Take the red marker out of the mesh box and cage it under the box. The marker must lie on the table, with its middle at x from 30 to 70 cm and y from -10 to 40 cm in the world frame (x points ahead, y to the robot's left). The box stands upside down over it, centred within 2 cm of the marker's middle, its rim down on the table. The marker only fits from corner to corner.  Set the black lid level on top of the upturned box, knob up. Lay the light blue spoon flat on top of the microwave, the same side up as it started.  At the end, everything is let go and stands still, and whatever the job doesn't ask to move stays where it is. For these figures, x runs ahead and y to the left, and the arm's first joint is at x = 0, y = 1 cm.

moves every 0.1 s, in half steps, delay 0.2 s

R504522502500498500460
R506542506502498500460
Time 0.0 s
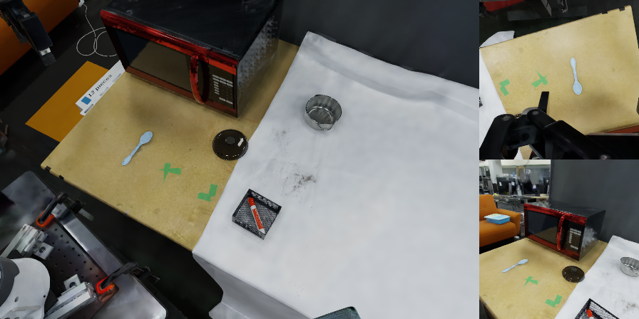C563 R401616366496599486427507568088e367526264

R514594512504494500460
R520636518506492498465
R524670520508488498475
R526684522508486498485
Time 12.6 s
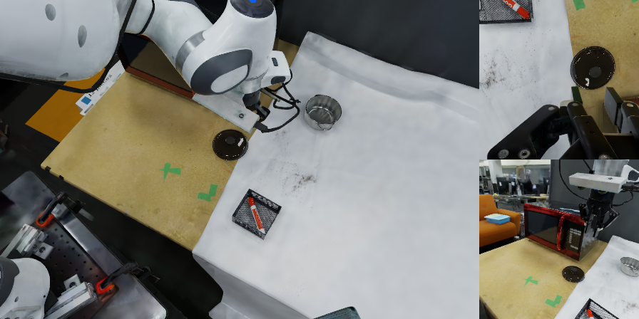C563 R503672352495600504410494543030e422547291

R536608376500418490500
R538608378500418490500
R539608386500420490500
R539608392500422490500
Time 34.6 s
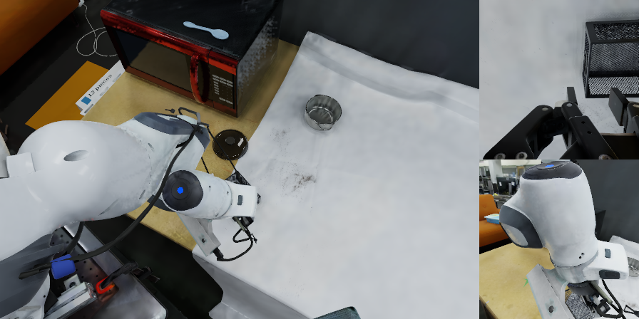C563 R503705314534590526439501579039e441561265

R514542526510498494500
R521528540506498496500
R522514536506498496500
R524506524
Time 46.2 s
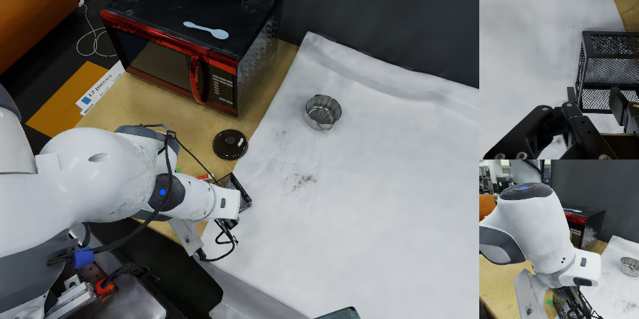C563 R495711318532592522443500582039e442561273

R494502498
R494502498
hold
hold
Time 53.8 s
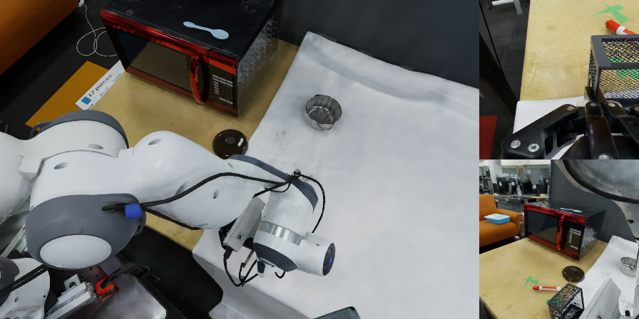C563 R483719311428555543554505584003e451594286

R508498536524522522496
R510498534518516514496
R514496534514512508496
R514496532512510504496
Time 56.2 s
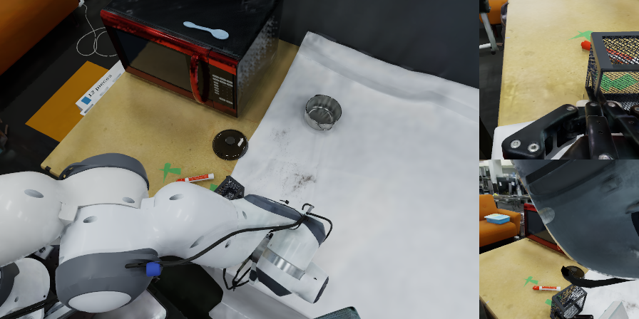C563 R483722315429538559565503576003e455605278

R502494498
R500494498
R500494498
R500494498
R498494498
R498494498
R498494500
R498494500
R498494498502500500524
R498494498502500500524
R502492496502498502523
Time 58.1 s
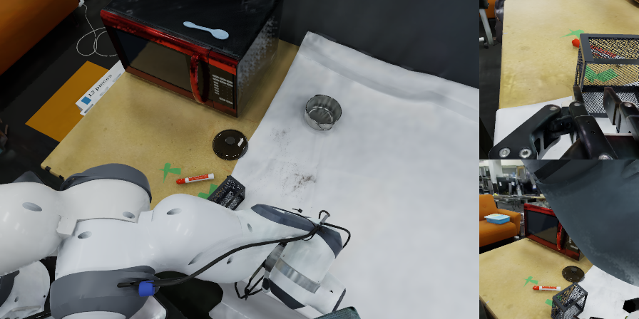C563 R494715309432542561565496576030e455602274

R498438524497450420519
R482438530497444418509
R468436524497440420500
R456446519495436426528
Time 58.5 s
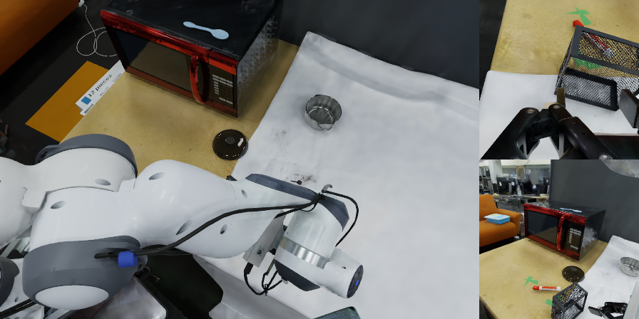C563 R501708313441564549542473587059e450587281

R452456513493432430528
R448468509491426434526
R448474511487420438516
R450478513485418440506
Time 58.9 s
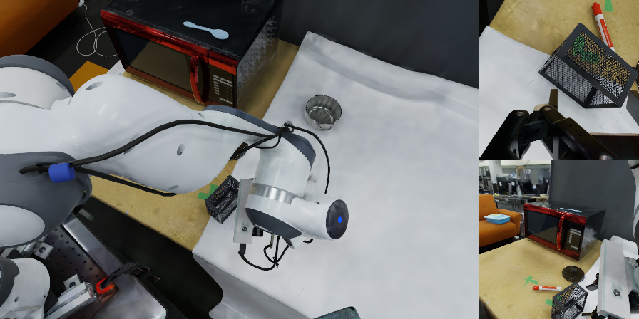C563 R499701320458587528495467594085e437565293

R454478515485416442500e404416531
R458478515485416442500e408424523
R462476514485416442500
R466492512487428450500
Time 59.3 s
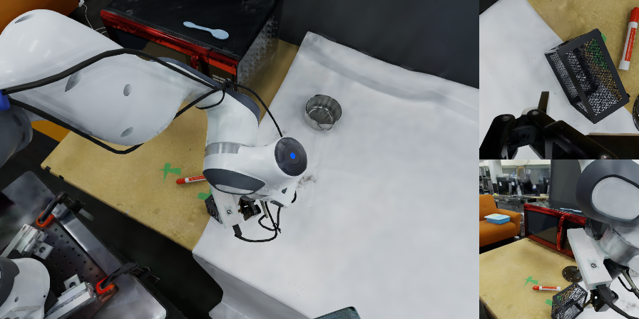C563 R495700324476597510455480587088e426555299

R470508510489438458500
R478530500494458474500
R488546492496474486500
R500540488496486492500
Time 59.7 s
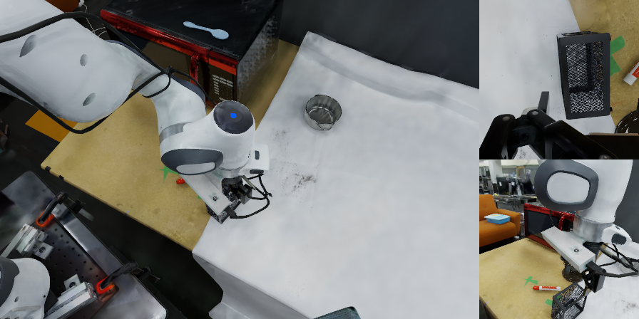C563 R490701328497600501427497569088e418550302

R510532488498492494500
R514524492498494496500
R512516496498494498500
R512512498
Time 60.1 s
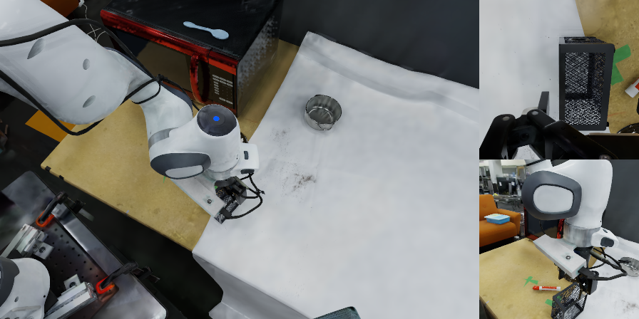C563 R489704327499600500425499567088e418551303

R512510500
R512510500
R512510500
R510508500
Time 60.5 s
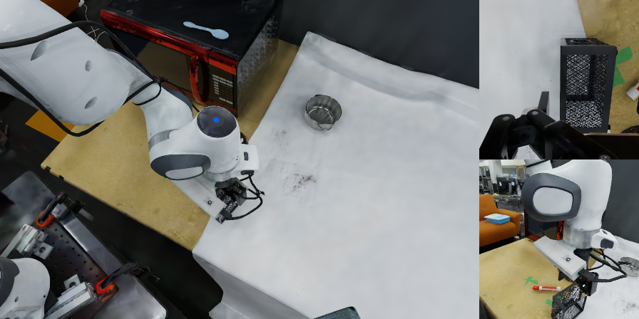C563 R489705327499600500425499566088e419552304

R508506500
R506504500
hold
hold
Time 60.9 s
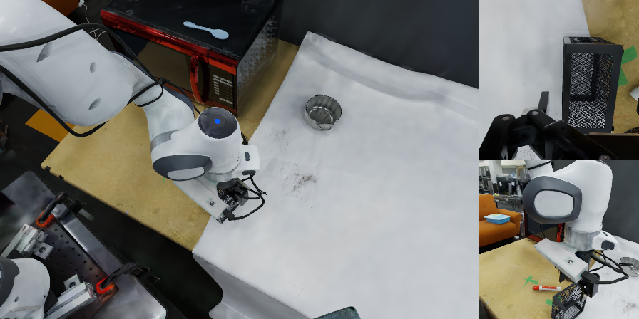C563 R490706327499600499424500565088e419553304

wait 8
R498502500
R496508502
R496520504502504500500
R496532504
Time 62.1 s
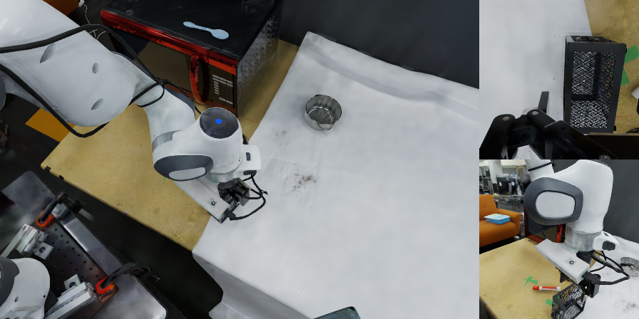C563 R490706327499600499424500565088e420553304

R498544502
R500552500
R502546502
R506540504
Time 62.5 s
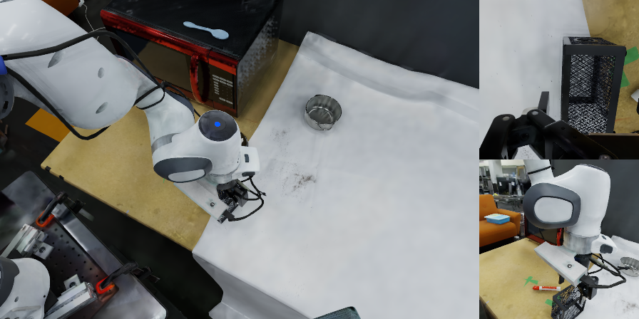C563 R489710327499600499424500565088e422555305

R506526506
R508516506
R506510506
R506506506
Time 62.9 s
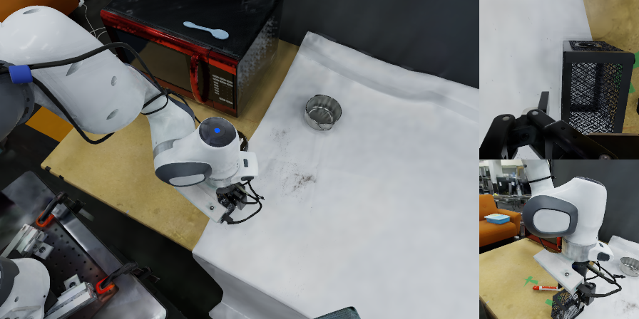C563 R489714327499600499424500565088e424558306

R504506506502504500460
R504506504502504500460
R504506504500502500460
R502504502500500500460
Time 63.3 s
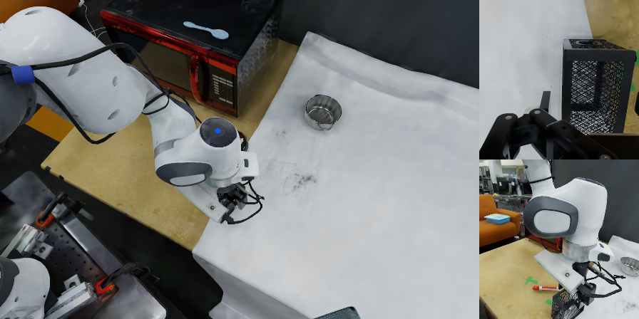C563 R490714327499600500425500566069e424558306

R500500502500500500460
R500500500498500500460
R498500500498500500460
R498500500498500500460
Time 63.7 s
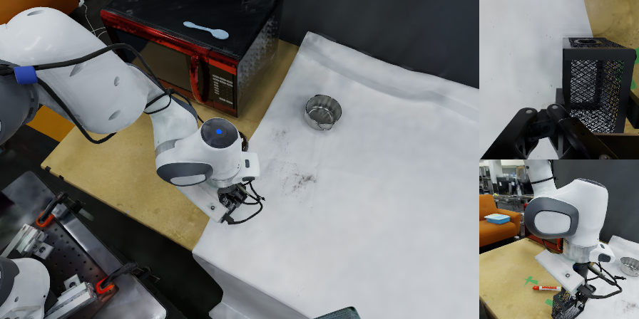C563 R490714327500600500425500567061e424558306

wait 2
R498492498
R496482498
R490468500502500504490
R484452502506500510490
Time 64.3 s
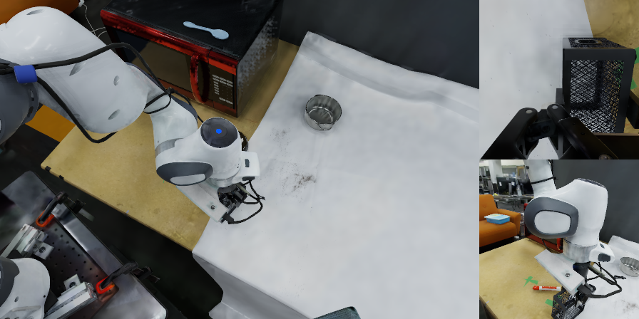C563 R490714328500600500425500566061e424558306

R472446512518500526490
R462440522531498540490
R458438531541498547490
R460438535547498551490
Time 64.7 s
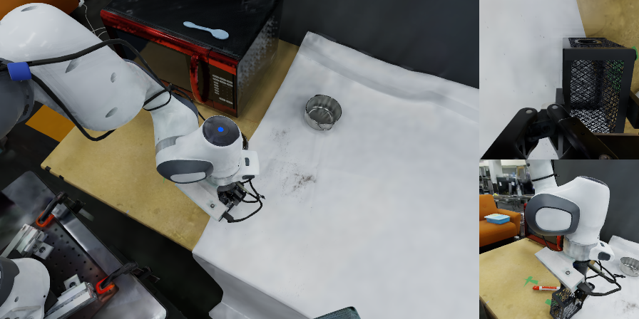C563 R487712330492600504425491566061e425557303

R458446537547496551490
R457456541547496551490
R453470543547496551490
R451486545547498553490
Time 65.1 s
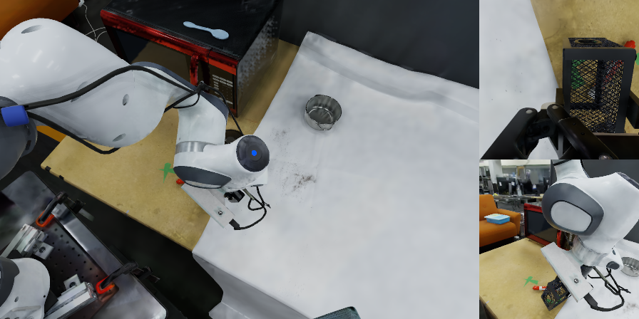C563 R481707334467591525431459560061e431557294

R451500543547498553490
R455506541547500553490
R457508541547500553490
R459506541547500553490
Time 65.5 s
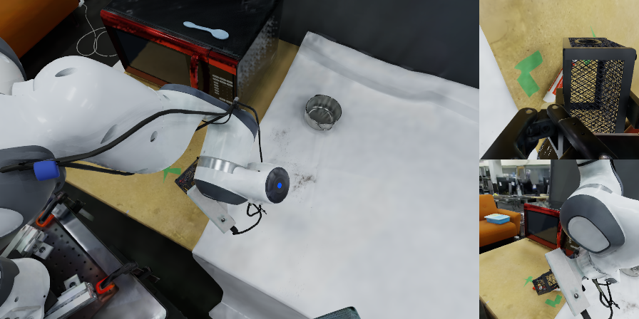C563 R472706340445572542446431547061e439564287

R464508536543500547490
R470512532539500544490
R484518522526500530490
R496522516518500518490
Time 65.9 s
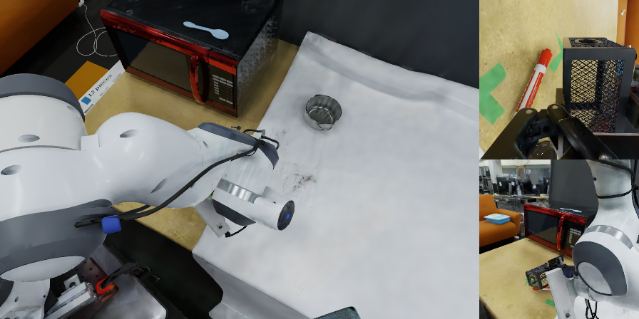C563 R465709345431548555465412532061e448577283

R504514510510500510490
R506500506508498508490
R506486504506498506490
R506478500504498506490
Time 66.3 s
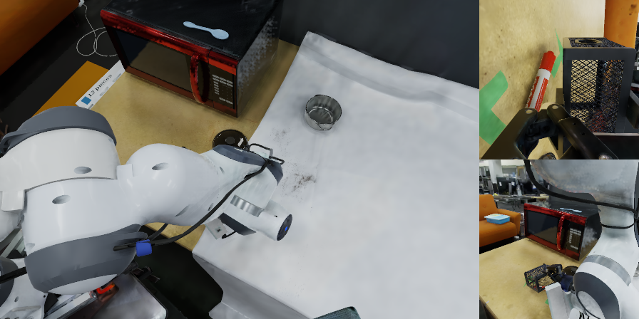C563 R464716347429540558470408527061e451588282

R504474498504498504490
R500474496504498506490
R498476496504498506490
R496476494502498506490
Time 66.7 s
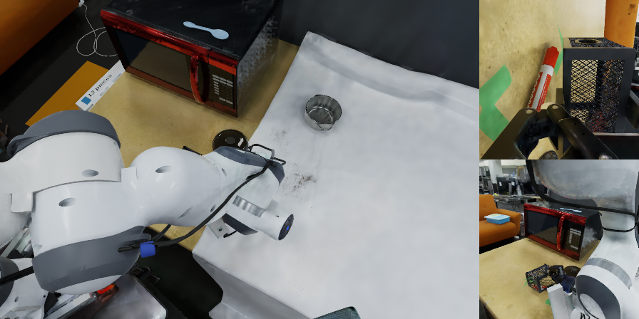C563 R465716347429540558470408526061e452589282

R498480494
R500484494
R500490494
R498494494
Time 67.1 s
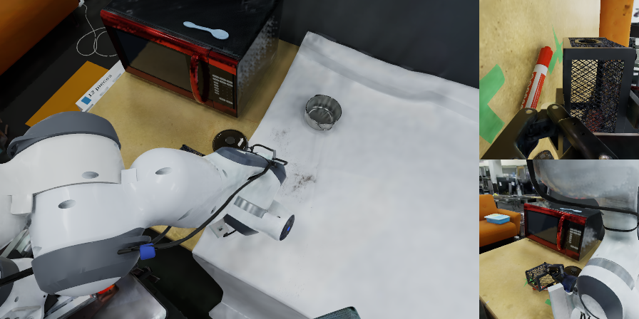C563 R465714347428537559472407524061e452589281

R498496496
R498496498
R498496500
hold
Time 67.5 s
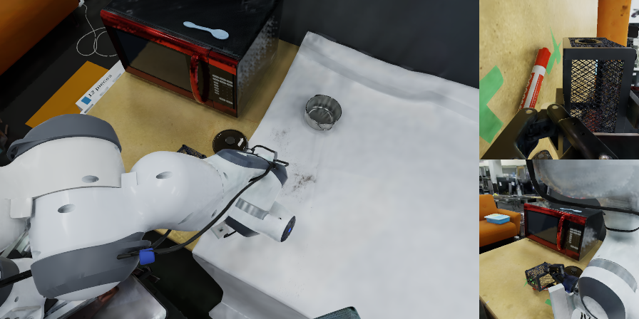C563 R465714347427537558472407525061e452589281

hold
hold
hold
R496502498
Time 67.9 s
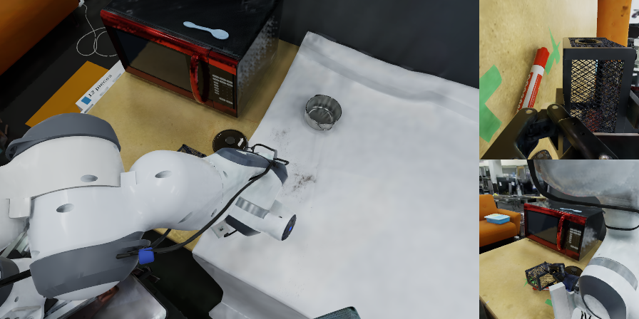C563 R465713347427537558472407525061e452589281

R496502498
R496506498
R496512498
R498522498
R502532498
R504540500
R506548500
R512546502
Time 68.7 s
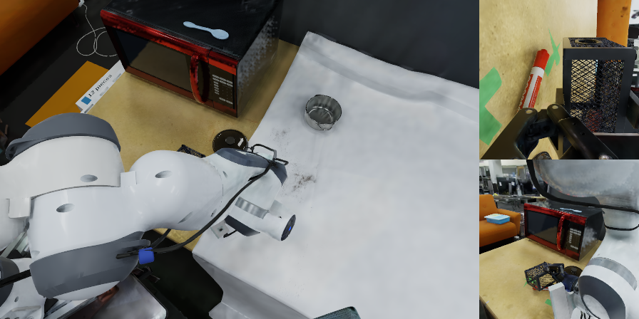C563 R464713347427537557473407525061e452589281

R520544504
R528538506
R532532506
R530528506
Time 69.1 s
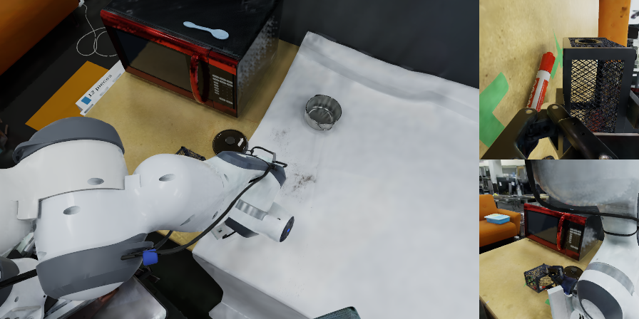C563 R464716347427537557473407525061e453591281

R524524504
R518524504
R512522502
R510522502
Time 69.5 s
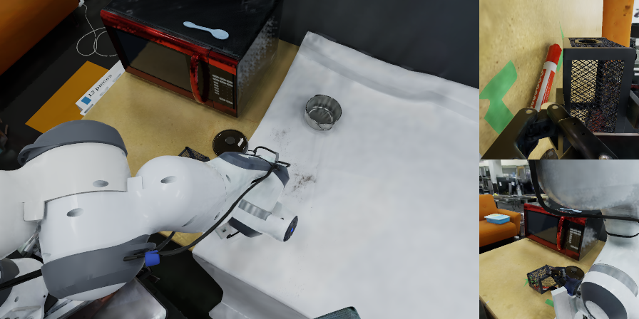C563 R467717347428538558472408526061e453593281

R508520502
R508520502
R506518502
R504514502
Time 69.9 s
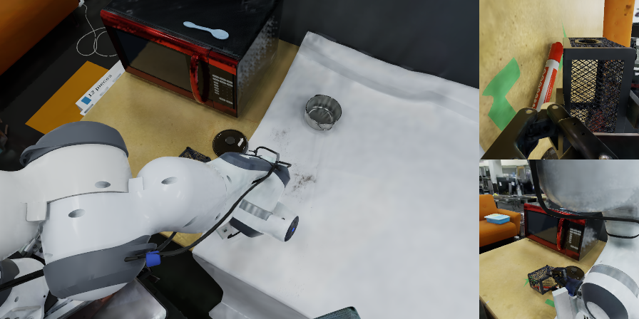C563 R468718347428538558472408525061e453594281

R502508502
hold
hold
R500496500
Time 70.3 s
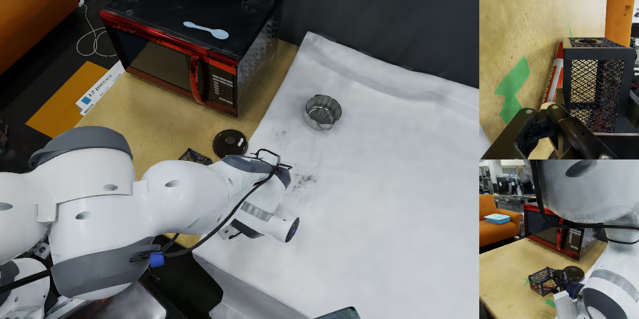C563 R468720347427537557472407525061e453597281

R500496498
R498496498
R498496498
R498496498
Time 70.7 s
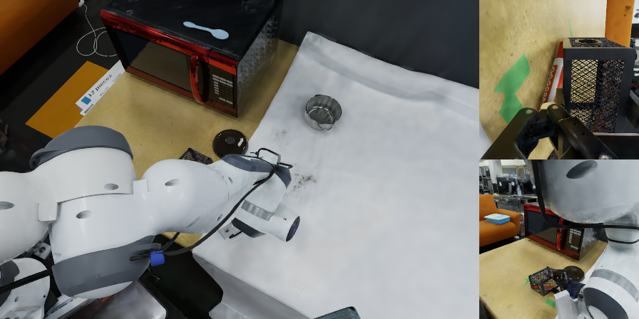C563 R468720348427538557472407525061e453597281

R498496498
R498496498
R498496498
R498496498500500500527
R500496498500500500527
R498496498500500500527
R498496498500500500520
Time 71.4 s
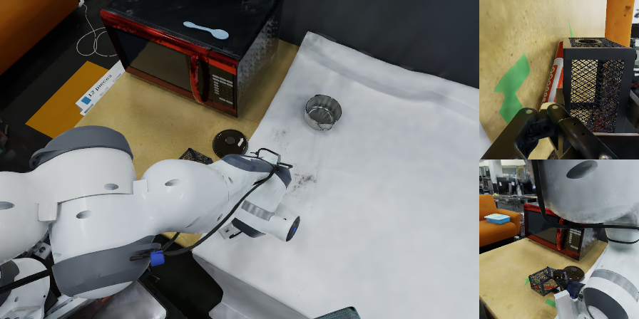C563 R468720348427538557472407525067e453597281

R516496484500500500510
R534496470
R551476455500500498500
R565456449498502496500
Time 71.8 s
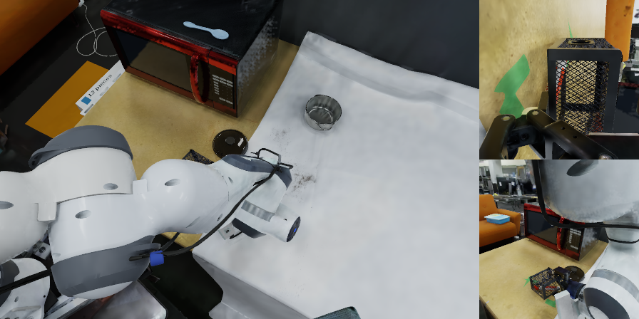C563 R469720346427538557472407525088e453596281

R563432459486502478500
R554414471472500462500
R540420517457498447467
R527432558445498435467
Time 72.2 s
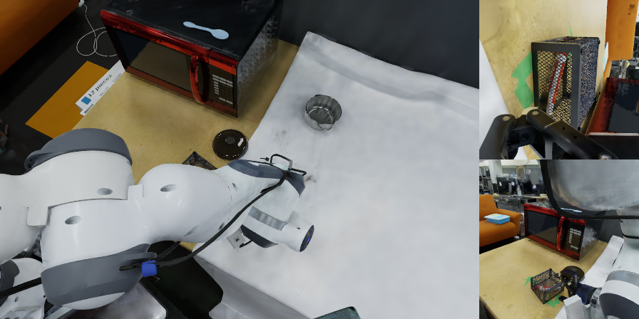C563 R479713339431544557467410529088e451588281

R517456600439496429469
R514476622439496427480
R518490630439498427490
R528500628443500429500
